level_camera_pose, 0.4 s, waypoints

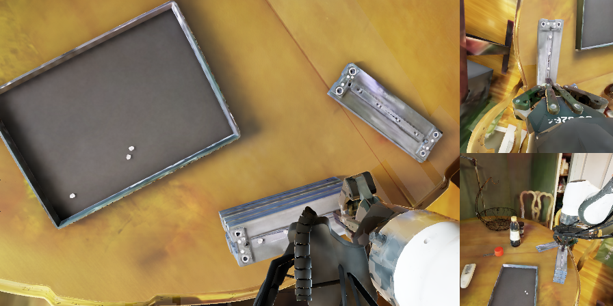R 223 574 -132, 0 100 0, -28 0 96, 3. Camera 681, 15 98 -9, 99 -15 0
R556644217500600500472500596003

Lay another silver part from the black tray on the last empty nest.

R556644217500600499472500596022
